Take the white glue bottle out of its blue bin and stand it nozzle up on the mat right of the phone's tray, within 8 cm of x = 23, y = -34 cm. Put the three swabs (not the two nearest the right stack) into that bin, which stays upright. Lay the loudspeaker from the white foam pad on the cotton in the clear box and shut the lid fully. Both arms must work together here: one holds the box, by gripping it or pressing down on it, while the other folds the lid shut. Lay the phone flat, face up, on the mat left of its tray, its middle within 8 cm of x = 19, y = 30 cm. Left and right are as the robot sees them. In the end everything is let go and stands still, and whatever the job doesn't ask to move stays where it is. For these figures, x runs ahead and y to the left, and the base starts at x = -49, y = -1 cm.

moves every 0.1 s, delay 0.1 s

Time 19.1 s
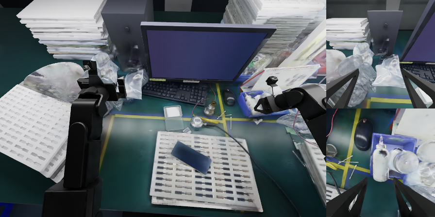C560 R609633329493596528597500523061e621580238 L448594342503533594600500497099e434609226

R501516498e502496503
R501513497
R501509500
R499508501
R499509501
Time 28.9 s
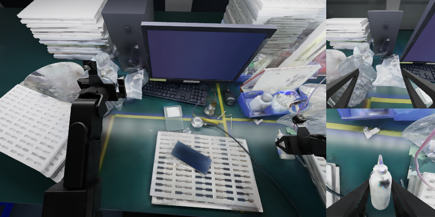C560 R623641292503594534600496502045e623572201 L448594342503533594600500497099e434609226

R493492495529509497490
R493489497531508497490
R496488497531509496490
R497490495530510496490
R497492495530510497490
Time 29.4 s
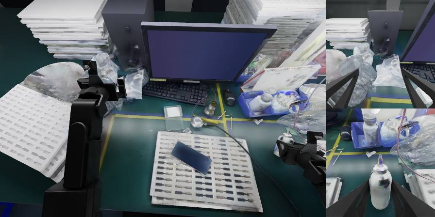C560 R621634293518554582598494483045e604580182 L448594342503533594600500497099e434609226

R501497492529510497490
R504503491526510497490
R503507492523510498490
R502508499520508497490
R502511501516507496490
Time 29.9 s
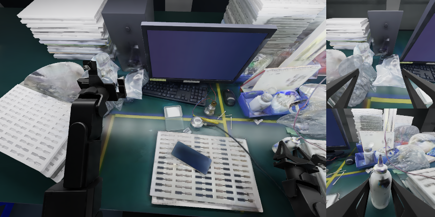C560 R621631290533507594594500467045e588588179 L448594342503533594600500497099e434609226

R502514500510505497490
R499516500505503499490
R498513501
R498511503
R496506504
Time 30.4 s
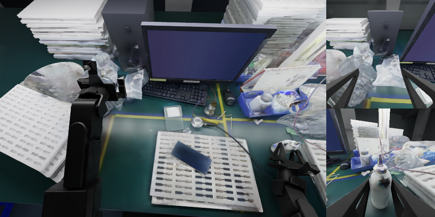C560 R623636289538496593593500462045e585593184 L448594342503533594600500497099e434609226

R495503504
R496501504
R496501504
R497500503
R498500501
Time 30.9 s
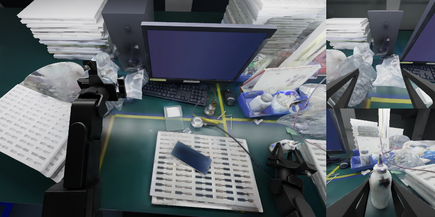C560 R623637289538496593593500462045e584594185 L448594342503533594600500497099e434609226

hold
hold
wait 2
R500499500500500500523
R500500500500500500523
R500499500500500500521
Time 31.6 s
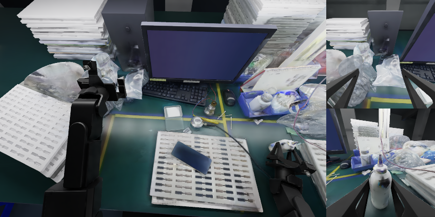C560 R622637290537495593593501463063e584594185 L448594342503533594600500497099e434609226

R500500500500500500505
hold
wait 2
R499492498
R499485497
R497465493
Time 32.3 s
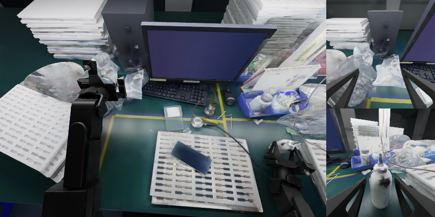C560 R621636290537496593593501463067e584593183 L448594342503533594600500497099e434609226

R496451488
R496446488
R493448493
R490463500497500501500
R489476503492499503500
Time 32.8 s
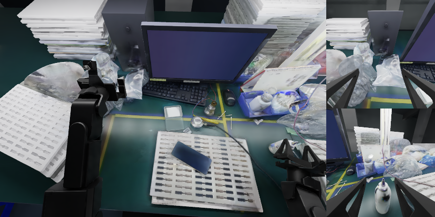C560 R619621287537500593593500463067e582588176 L448594342503533594600500497099e434609226

R481484512485498506500
R475489519478497508500
R465485529476494508500
R463484535475494508500
R464477543477494508500
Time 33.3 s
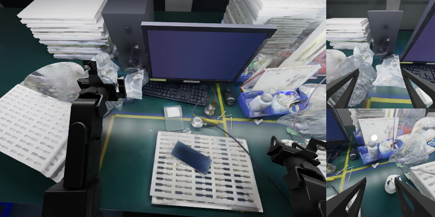C560 R608624294532553579593498464067e584590182 L448594342503533594600500497099e434609226

R464480542476494509500
R465483540476494509500
R467485538475494508500
R470490535475495508500
R476498532475496508500
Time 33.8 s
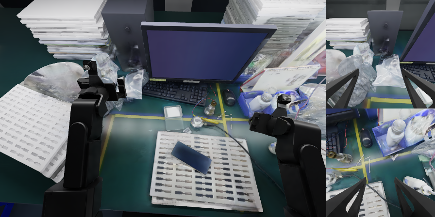C560 R590621309514588546596500471067e594598211 L448594342503533594600500497099e434609226

R486508521478497506500
R507508510479493496500e582429571
R501518507488497499500e532463542
R493527508496497498500
R493543497496500500500
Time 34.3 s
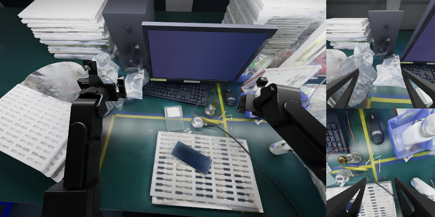C560 R583625320505598521597501475067e618582245 L448594342503533594600500497099e434609226

R495550495496500501500e491508500
R500543490495501501500e497502499
R505532489495501498500
R504516492
R500509491
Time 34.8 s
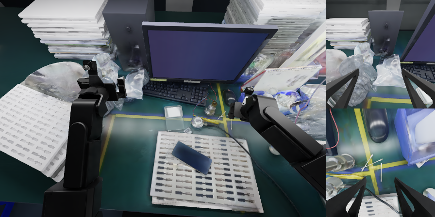C560 R582640321505598520597500475067e615585246 L448594342503533594600500497099e434609226

R499505492
R499505492
R499505492
R499505492
R499504493
R500501496
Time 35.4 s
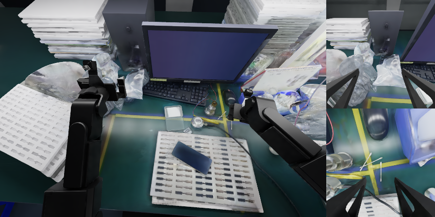C560 R582641320505598518597500474067e615585245 L448594342503533594600500497099e434609226

hold
hold
hold
R500506499500499500460
R500513499501499500460
R502520498499499500474
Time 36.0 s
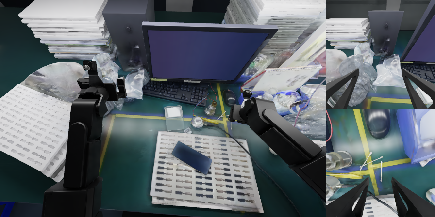C560 R582643320504598519597500476043e615585245 L448594342503533594600500497099e434609226

R500523496498499501494
R502517499
R502513497
R501510499
R501510499
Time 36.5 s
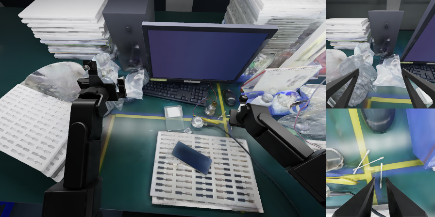C560 R582650319503598518597501478025e613587244 L448594342503533594600500497099e434609226

R500507499
R501504498
R501503498
R501503498
R501503499
R501503499
R501503499
R501503498
R501503498499501500474
R501503499499501500474
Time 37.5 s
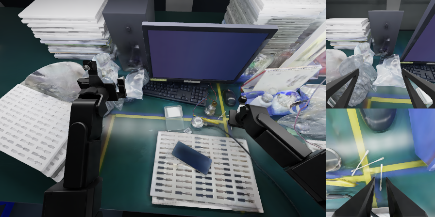C560 R582652319504598518597501477013e612588244 L448594342503533594600500497099e434609226

R499503499499500500488
R498502499
R499502499
R498502499
R499502499
R499502499
R499502499
R499502499
R499502499
R499502499
R499502499
R499502499
R500497504
R501492509
R502477510
R503463512
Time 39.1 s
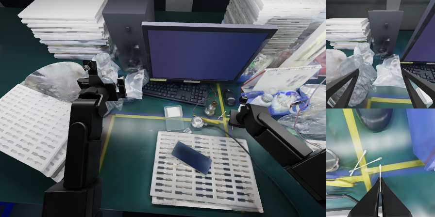C560 R582651318503599514597501476002e614586244 L448594342503533594600500497099e434609226

R506452516505499499498
R513446520506498498498
R516458517508496498498e523474507
R515469518513495498498e521477500
R522477514518491497498
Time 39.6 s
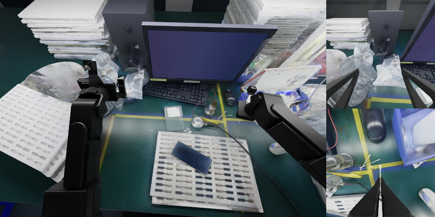C560 R587636323503598522598502478002e620580244 L448594342503533594600500497099e434609226

R524481514522487498498
R537486509524487497498
R547486513528486497498
R544491511523489496498
R542501506516493495498
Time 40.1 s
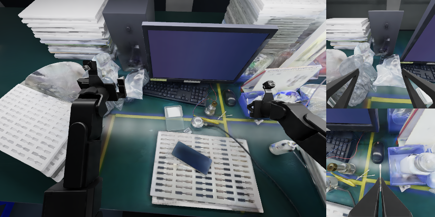C560 R598630331492577563600504508002e628571233 L448594342503533594600500497099e434609226

R527507509510496497498
R524513507504500497498
R516519512502500497498
R509526515
R501523517
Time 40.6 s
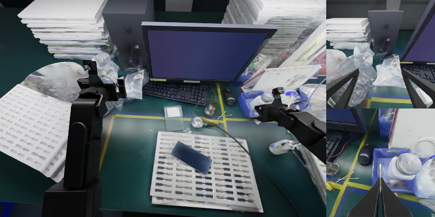C560 R606638334490570570599501513002e629570232 L448594342503533594600500497099e434609226

R500517512
R504509511
R505506511
R502501510e494506505
R501497508e496504502
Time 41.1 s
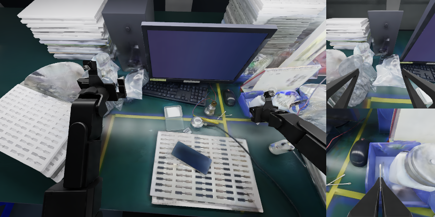C560 R606646337490571570599501513002e626575236 L448594342503533594600500497099e434609226

R500496506
R503495506
R504494506
R504494506
R503494505
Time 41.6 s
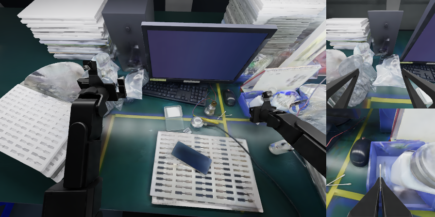C560 R605646337490571570599502513002e625576236 L448594342503533594600500497099e434609226

R502495505
R501496503
R501497502
hold
hold
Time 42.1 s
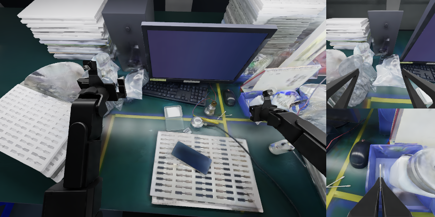C560 R606645338490570570599501513002e625576237 L448594342503533594600500497099e434609226

R500499500501500500514
R500499500501500500510
R500499500500500500507
hold
hold
hold
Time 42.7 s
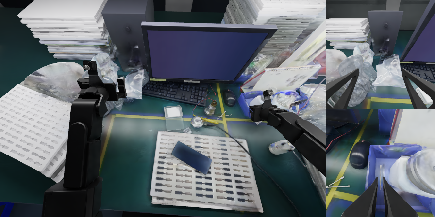C560 R606645338491570571599501512012e625576236 L448594342503533594600500497099e434609226

R500494494
R501489489
R500480479
R502475471
R495474473
R488476479500497500500
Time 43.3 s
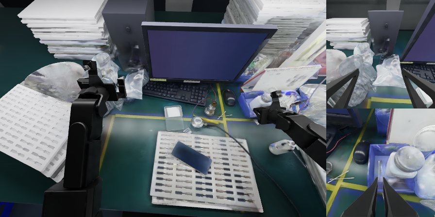C560 R609637330493570571599499511012e629570230 L448594342503533594600500497099e434609226

R483484487498489499500
R486491492497483496500
R492494497495478491500
R487495499494472488500
R487495504494471487500
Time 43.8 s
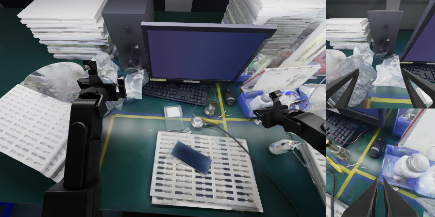C560 R600632326479574563592493539012e634563230 L448594342503533594600500497099e434609226

R489498503493471487500
R486499504494471488500
R487499504494471487500
R488499504493471487500
R485498506493471488500
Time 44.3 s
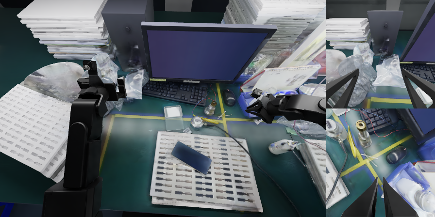C560 R591630327469588535547482587012e634557247 L448594342503533594600500497099e434609226

R481499507494471489500
R475501506494470490500
R476501506493470489500
R477500507493470489500
R479501507494472490500
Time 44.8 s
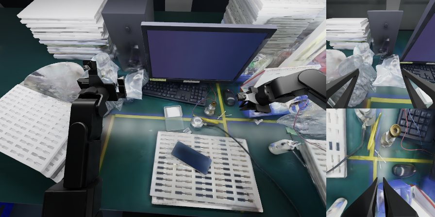C560 R582630328479597508488489599012e628555266 L448594342503533594600500497099e434609226

R481503504494473491500
R486505501495479493500
R488505501496485495500
R492517500498492496500e488491521
R489527500e488497517
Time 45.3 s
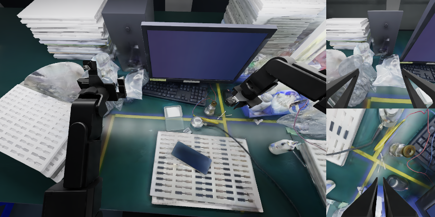C560 R577632330489599498457497590012e621554280 L448594342503533594600500497099e434609226

R496529495497499499500
R499525496
R500515496
R500508496
R499505495
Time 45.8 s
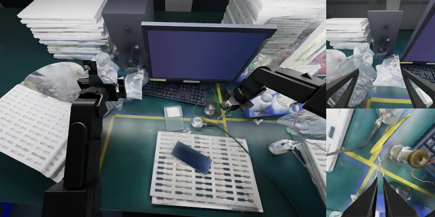C560 R575640331489599497456498590012e617553284 L448594342503533594600500497099e434609226

R498505496
R498505496
R498505496
R498504496
R499503496
R500502496
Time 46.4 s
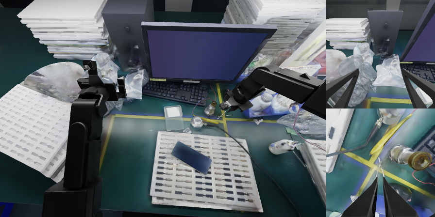C560 R575641330489599497456498590012e617554285 L448594342503533594600500497099e434609226

R500501498
hold
hold
hold
R500507500500500500530
R500513501500500500530
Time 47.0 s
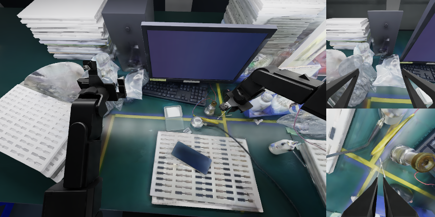C560 R575642331489599497456498590024e616554285 L448594342503533594600500497099e434609226

R501519499499501499517
R502520500
R502515500
R503510500
R502508501
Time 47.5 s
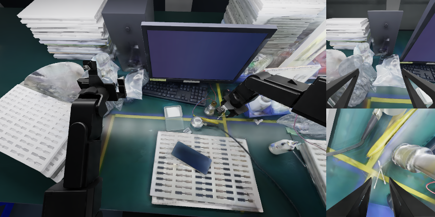C560 R575650331490599496456499590040e613557286 L448594342503533594600500497099e434609226

R502508500
R501505499
R501502499
hold
hold
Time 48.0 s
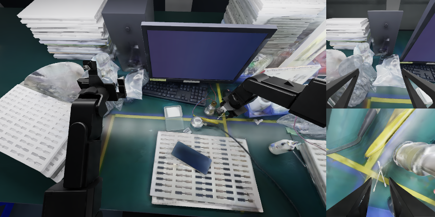C560 R575652331490599496457499590040e612558287 L448594342503533594600500497099e434609226

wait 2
R500500499500499500460
R500501499500500500460
R499501500500500500474
R500501498500500500494
hold
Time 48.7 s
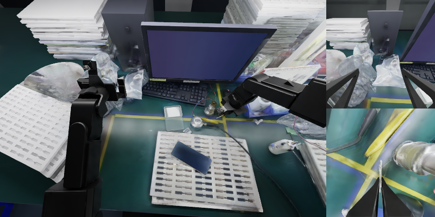C560 R575652331490599496456499590004e612557287 L448594342503533594600500497099e434609226

hold
R500500498
hold
hold
R500501498
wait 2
R500500498
hold
R501495503
R502490508
R503476510
R504462512
R504452514502500502496
R509448513504500502496
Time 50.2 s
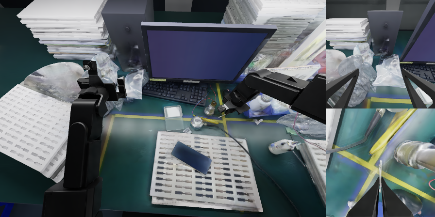C560 R577644331492599492455503589004e614555287 L448594342503533594600500497099e434609226

R511461511505505503496
R508476507505508505496
R507485503505516508496e518495480
R508489498505523510496e522500471
R521491496506527509496
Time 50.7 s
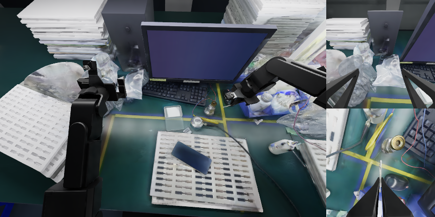C560 R580634335482598503477493597004e622551279 L448594342503533594600500497099e434609226

R520490497507531512496
R521490496507530511496
R520490496507529511496
R518490496507529512496
R518490496507529512496
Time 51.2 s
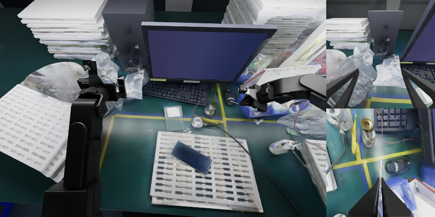C560 R588632335470592527532483593004e631553262 L448594342503533594600500497099e434609226

R518490494507529511496
R517489495507529511496
R515489494507528512496
R514488496507528512496e504505469
R513489497507527512496e501509471
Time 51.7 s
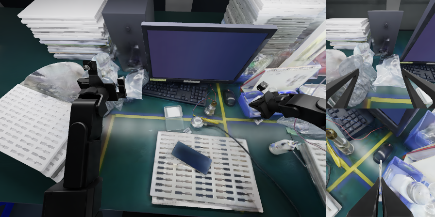C560 R600631333478580556584487552004e636555245 L448594342503533594600500497099e434609226

R509490500508528513496
R501493501507523511496
R493495501506518511496
R493499504504511508496
R498502507503505505496
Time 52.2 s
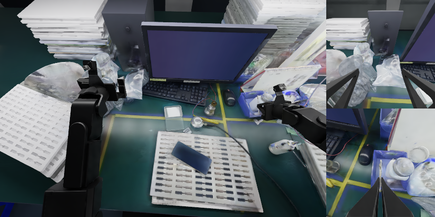C560 R606632333492572569599498514004e634562236 L448594342503533594600500497099e434609226

R501514511503503503496
R504525514
R503523514
R502513514
R504506513
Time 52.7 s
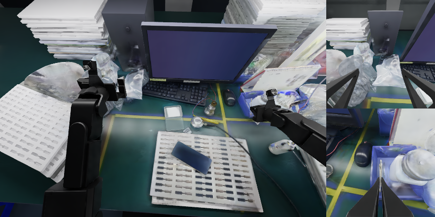C560 R605643336491571570599501511004e630569238 L448594342503533594600500497099e434609226

R503505513
R501501510
R500497507
R501494506
R501494506
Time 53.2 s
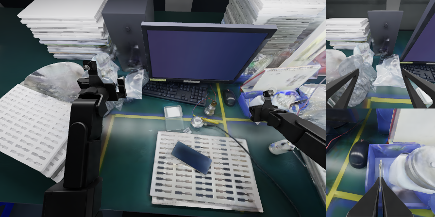C560 R606645338492570570599501510004e628571240 L448594342503533594600500497099e434609226

R501494506
R501494506
R501494505
R501495504
R501497502
R501497502
R501498501
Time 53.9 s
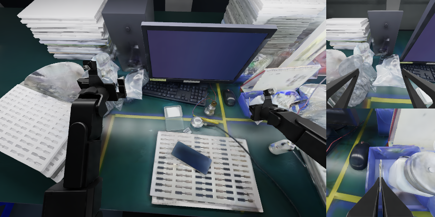C560 R606644339492570571599501511004e628571241 L448594342503533594600500497099e434609226

hold
hold
R500499500500500500514
R500499500500500500509
R500499500500500500506
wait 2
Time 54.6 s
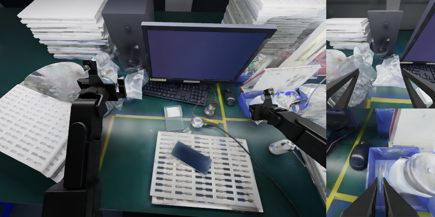C560 R606644339492570571599501511013e628571241 L448594342503533594600500497099e434609226

hold
R500494495
R500489490
R501480479
R502475470
